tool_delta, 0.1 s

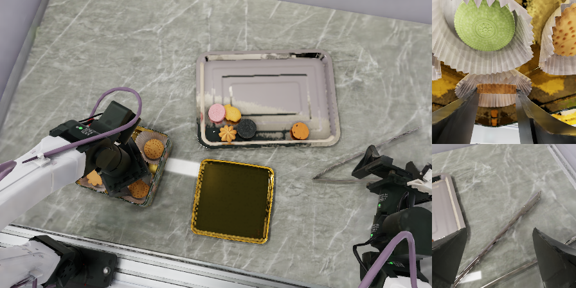R 358 650 126, 37 18 91, 92 9 -39, 83. L -185 734 85, 6 100 -4, 88 -3 48, 47. Camera 767, -1 97 24, 100 1 0

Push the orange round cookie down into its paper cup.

R500500500 L499499498501501499487
